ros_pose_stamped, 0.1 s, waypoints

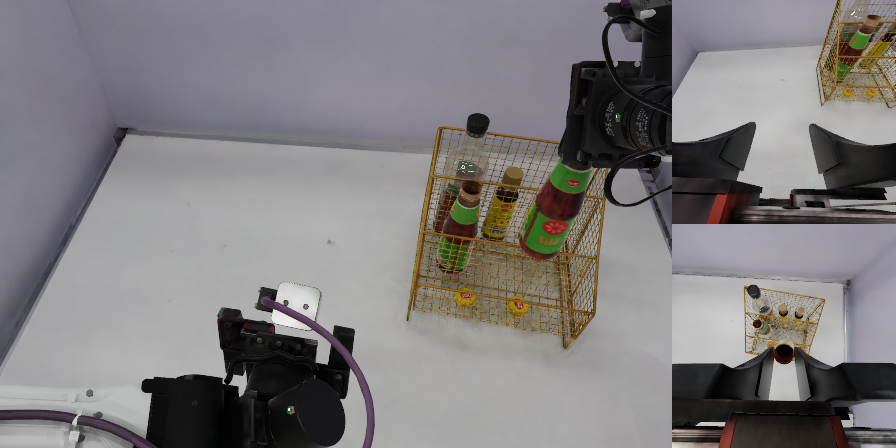R 366 -233 377, 81 5 -58, 6 -100 1, 31. L 200 78 191, 97 -6 -25, -7 -100 -2, 83. Camera -107 -1 777, 64 7 -77, 10 -100 0
right_pose: {position: {x: 0.3663, y: -0.2329, z: 0.3771}, orientation: {x: -0.890, y: -0.030, z: -0.456, w: 0.012}}
right_gripper: {position: 0.0308}
left_pose: {position: {x: 0.1998, y: 0.0782, z: 0.1914}, orientation: {x: 0.788, y: -0.033, z: 0.614, w: 0.014}}
left_gripper: {position: 0.0834}

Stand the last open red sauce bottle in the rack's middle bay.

right_pose: {position: {x: 0.4270, y: -0.2370, z: 0.3571}, orientation: {x: -0.891, y: -0.037, z: -0.453, w: 0.018}}
right_gripper: {position: 0.0000}
left_pose: {position: {x: 0.1992, y: 0.0783, z: 0.1908}, orientation: {x: 0.786, y: -0.037, z: 0.617, w: 0.016}}
left_gripper: {position: 0.0839}
